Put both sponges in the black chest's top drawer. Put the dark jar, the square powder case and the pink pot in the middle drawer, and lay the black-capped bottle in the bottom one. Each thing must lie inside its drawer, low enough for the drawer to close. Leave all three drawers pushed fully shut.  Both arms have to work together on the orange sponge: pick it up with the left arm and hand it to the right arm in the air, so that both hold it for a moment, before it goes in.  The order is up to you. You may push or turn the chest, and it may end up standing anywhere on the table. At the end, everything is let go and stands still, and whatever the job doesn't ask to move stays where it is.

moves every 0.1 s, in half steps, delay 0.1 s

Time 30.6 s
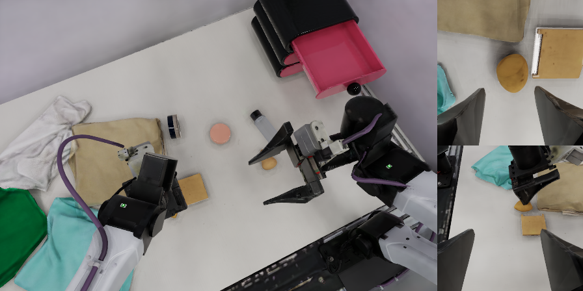C571 R517633279406509467468503595077 L467670274488593535592498539054

L489502499495498506500
L491504500495498504500
L495506497
L495504497
hold
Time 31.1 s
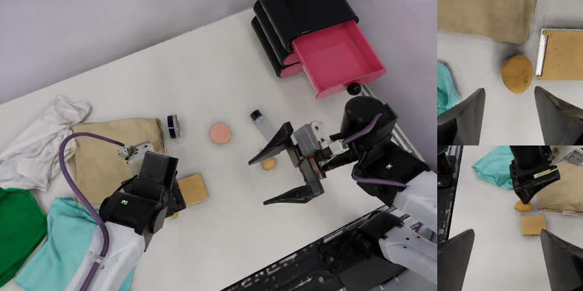C571 R517633279406509467468503595077 L465671274485593532592502539054

hold
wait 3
L506526505503502499500
L509550509505504498500
L508564506504504500500
L504570497
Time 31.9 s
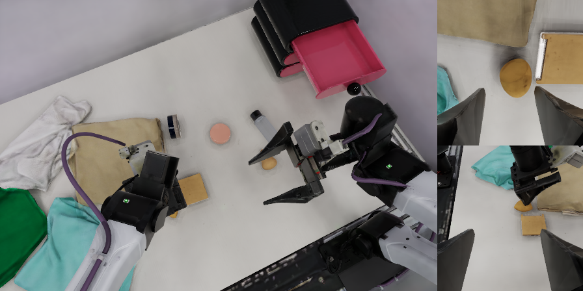C571 R517633279406509467468503595077 L466673275485593533592501539054

L505556496500504500500
L504544497
L504530497
L503522495
L503516495
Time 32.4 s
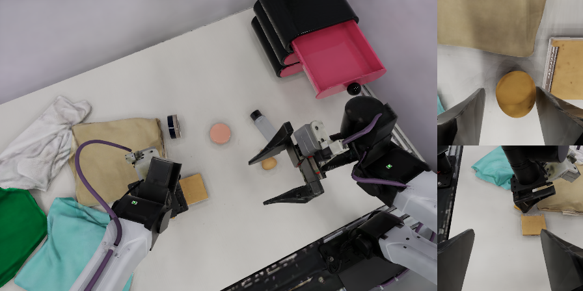C571 R517633279406509467468503595077 L466681275485593533593501538054

L504514493
L502516492
L501516489
L503514490
L503508495
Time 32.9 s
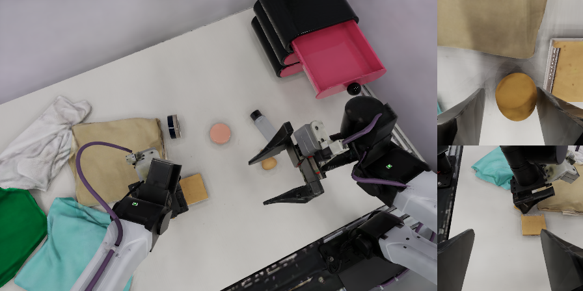C571 R517633279406509467468503595077 L466682274485593534593501538054

L503502499
hold
hold
hold
L501500498498500499473
